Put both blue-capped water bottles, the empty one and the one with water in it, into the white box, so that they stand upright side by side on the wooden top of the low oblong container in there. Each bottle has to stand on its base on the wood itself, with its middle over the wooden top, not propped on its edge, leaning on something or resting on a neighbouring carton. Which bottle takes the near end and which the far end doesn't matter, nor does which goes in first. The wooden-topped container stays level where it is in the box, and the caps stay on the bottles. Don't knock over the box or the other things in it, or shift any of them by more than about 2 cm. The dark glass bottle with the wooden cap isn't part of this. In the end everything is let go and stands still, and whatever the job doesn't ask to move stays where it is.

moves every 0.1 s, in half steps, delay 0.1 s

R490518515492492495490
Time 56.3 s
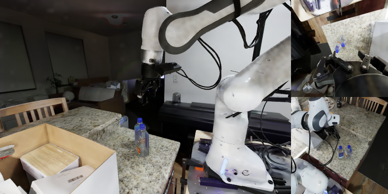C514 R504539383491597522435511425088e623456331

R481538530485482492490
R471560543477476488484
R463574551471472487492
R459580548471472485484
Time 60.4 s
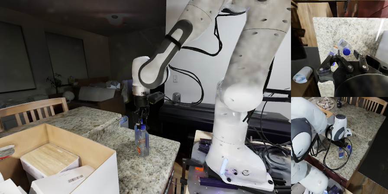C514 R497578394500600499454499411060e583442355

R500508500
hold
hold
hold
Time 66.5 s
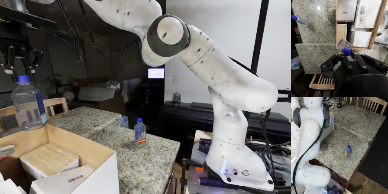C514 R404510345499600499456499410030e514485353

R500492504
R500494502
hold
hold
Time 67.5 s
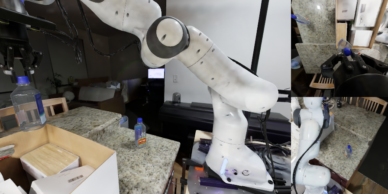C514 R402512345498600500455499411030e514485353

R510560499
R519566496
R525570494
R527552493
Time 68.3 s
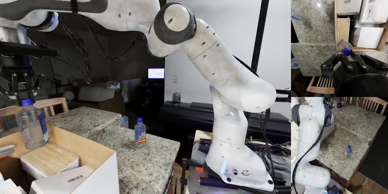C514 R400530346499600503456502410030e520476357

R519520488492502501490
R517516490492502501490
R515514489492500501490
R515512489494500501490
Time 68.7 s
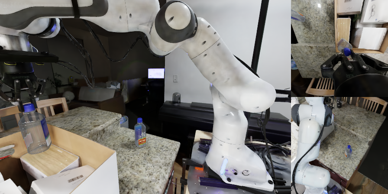C514 R401535346499600503456502410030e521475358

R513510489494500501490
R513510487494500501490
R513510489494502501490
R513506491494502501490
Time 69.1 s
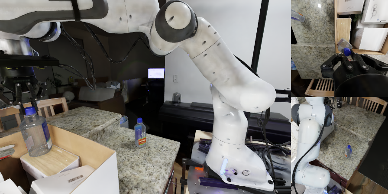C514 R401537346499600503456502410030e521474358

R513504491494502501490
R513504491492500501490
R511504491492500501490
R511504491492500501490
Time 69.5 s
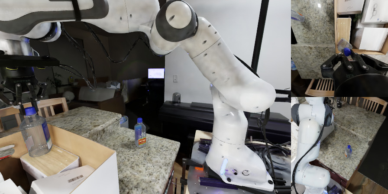C514 R401537346499600503456502410030e521474358

R513504491
R513504493
R511504493
R509504495
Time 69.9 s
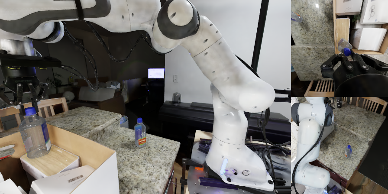C514 R402537346498600500455499411030e523472359

R504504498
hold
R498502502
R498502502
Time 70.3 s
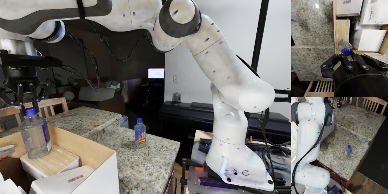C514 R403537345498600500455499411030e524471359

R496502502
R496502502
R496502502
R496502502
R496502502
R496502502
R496502502
R496502502
R496502502
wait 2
R498502500502500500530
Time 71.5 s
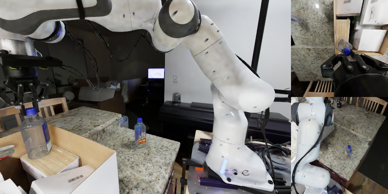C514 R403537345498600499456499410030e523471359

R500502498502500500530
R500502498502500500530
R500498498502500500522
R502462500502500502514
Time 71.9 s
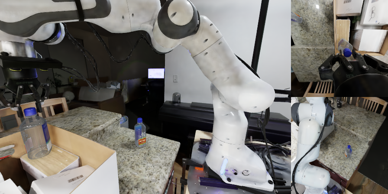C514 R403539345499600499456499410051e523472359

R504428502502500502505
R524414519
R545414533
R568438547
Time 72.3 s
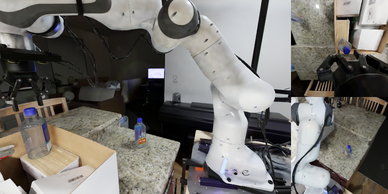C514 R403532346498600499456499410060e524471359

R585460557
R600484560
R606498561
R609508559
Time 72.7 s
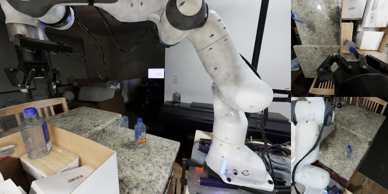C514 R410526354499600500456499410060e531464362

R611514557
R611518557
R611520557
R609522557
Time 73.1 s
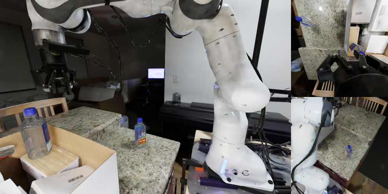C514 R420527361500600499456500410060e540456363

R609522557
R607524557
R607524557
R605526557
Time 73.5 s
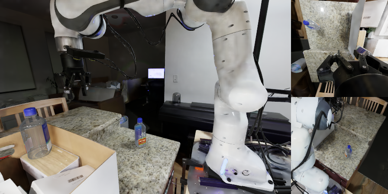C514 R433531371501600500456500410060e552450363

R603526557501502506500
R601528554501502506500
R601528552499502506500
R599528552499502506500
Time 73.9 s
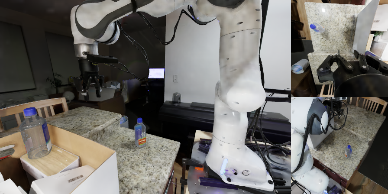C514 R445535379501600500457500410060e561446361

R599528552499502506500
R597530552501502506500
R595532552501502506500
R593532550501502506500
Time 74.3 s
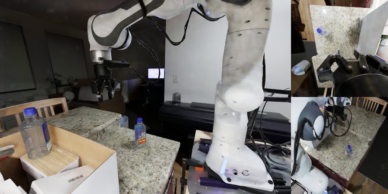C514 R455539387501600499457500410060e568444360

R593534550501502508500
R591534549501502508500
R591534549501502508500
R592536547501502506500
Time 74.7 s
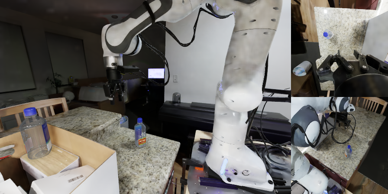C514 R467546396501600500457500410060e574443358

R590536547501502506500
R588538545501502506500
R586540547501502508500
R582542544501502508500
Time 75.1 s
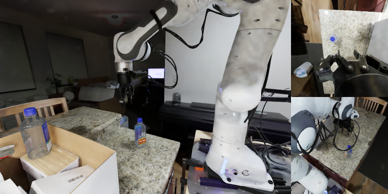C514 R478552404502600499457500410060e579442358

R577542538501502506500
R563534529501502506500
R552530521501502506500
R543524516501502506500
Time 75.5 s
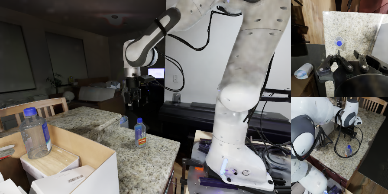C514 R486557410501600499456500410060e581442358

R537522514503502506500
R533518511503502506500
R529516509503502506500
R525510509503502506500
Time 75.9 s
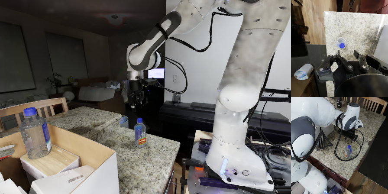C514 R490562412501600499456499410060e581442358

R521510506503502506500
R519512506503502506500
R519516506
R519514506
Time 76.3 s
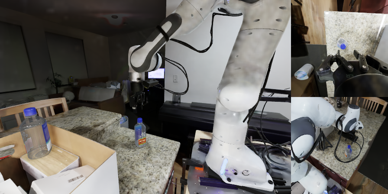C514 R491564413500600499456499410060e581442358

R518512506
R516506506
R512504503
R512502503
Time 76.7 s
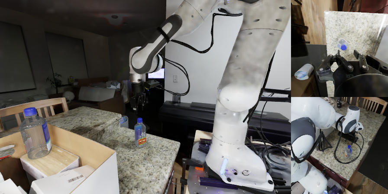C514 R492565413500600499456499410060e581442358

R512502503
R512502501
R510498499
R506496497
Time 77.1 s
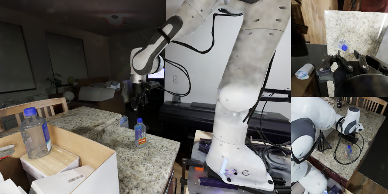C514 R493566414499600500456499410060e582442358

R502494496
R500496496
R498498498
hold
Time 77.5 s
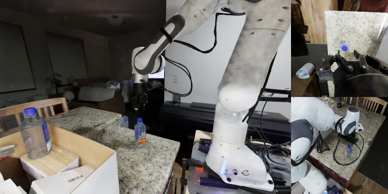C514 R494565414498600501455500411060e583442357

hold
hold
hold
hold
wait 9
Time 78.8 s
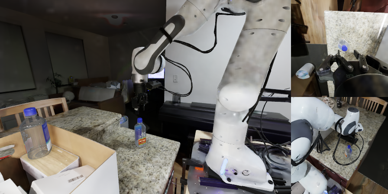C514 R494565413498600500455499411060e583442357

R496498502
R496498502
R498520502
R500540504
R500542502
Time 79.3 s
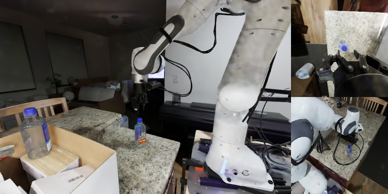C514 R494566414498600500455499410060e582442358

R502548502
R504548500
R504544498
R506534497
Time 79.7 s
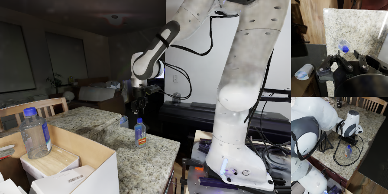C514 R493572414499600500455499411060e578443360

R506528497
R506524497
R506522497
R506522497
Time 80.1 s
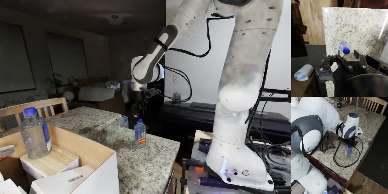C514 R493576414499600500455499411060e575443362

R506522497
R506522497
R506518497
R506512497
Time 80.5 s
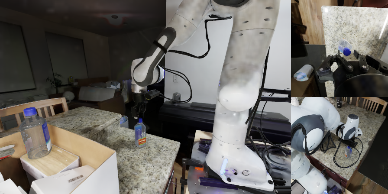C514 R493579414499600500455499411060e574443363

R506506497
R506504497
R506502497
R506502497
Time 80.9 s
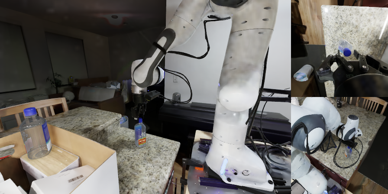C514 R493580414499600500455499411060e573443364

R506500497
R504498496
R502496498
R502494498
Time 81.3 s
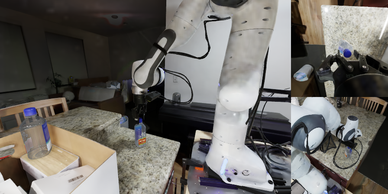C514 R494581414498600500455499411060e573443364

R500494498
R500494498
R502496498
hold
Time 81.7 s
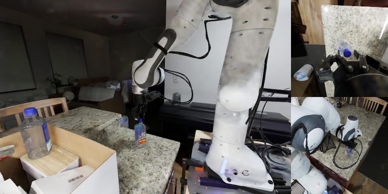C514 R494580414498600500455499410060e573443363

hold
hold
hold
R500500500498500498460
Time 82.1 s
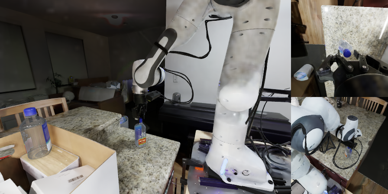C514 R494580414498600500455499410060e574443363

R500500500498500498460
R500500500498500498460
R500500500498500498460
R498500500498500498462
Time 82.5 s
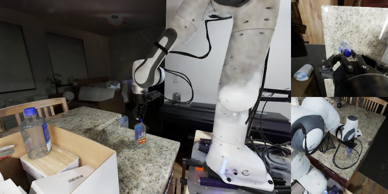C514 R494580414498600500455499410034e574443363

R498498502498500500470
R496468498500500500470
R492440495500500500470
R479394486
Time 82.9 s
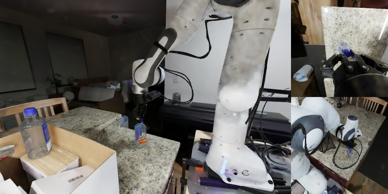C514 R494580413499600499455499410030e575443362

R468358475
R454338459
R447334446
R442346436
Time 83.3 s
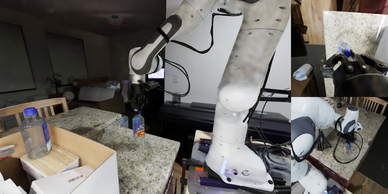C514 R491563410500600498457499410030e582442357

R439360431
R438378433
R438392437
R440408442502506500490
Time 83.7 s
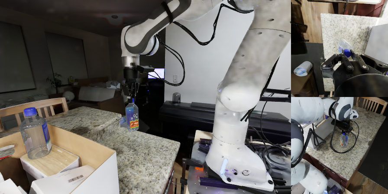C514 R483543399499600499458499409030e588442351

R439418446502506500490
R439426448502506502490
R437430447500506502490
R435436447500508502490
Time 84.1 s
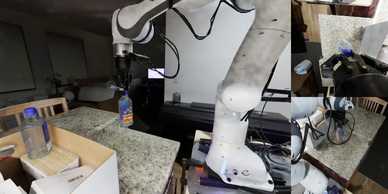C514 R476531390499600500459499409030e589442350

R431440447500508500490
R427446444500508500490
R423448442500506500490
R421452442500506500490
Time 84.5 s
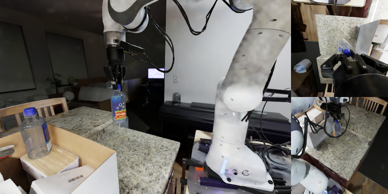C514 R470523381499600500458499409030e586442350

R419454442500508500490
R417456441500508500490
R417458441500508500490
R415462441502508500490
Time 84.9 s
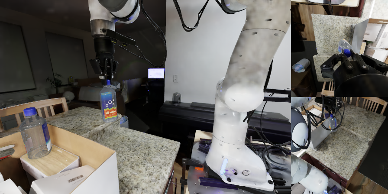C514 R462517371498600499459498409030e581442352

R415466441502508500490
R415470441504506500490
R415474443504506500490
R413476445506506499490
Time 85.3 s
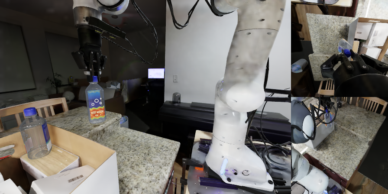C514 R453512360498600497459497409030e574443353

R411480445506508499490
R409484445506508501490
R407488444506508501490
R409492445506508501490
